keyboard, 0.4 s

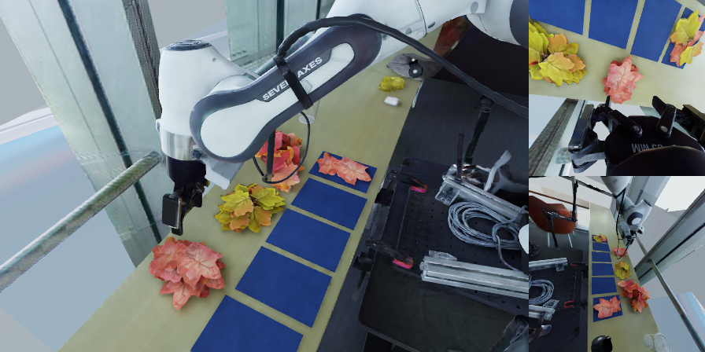R -159 504 411, -14 98 -17, -23 -20 -95, 90. Camera 682, 0 68 73, 100 0 0

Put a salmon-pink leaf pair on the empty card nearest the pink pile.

> a14 f11 w1
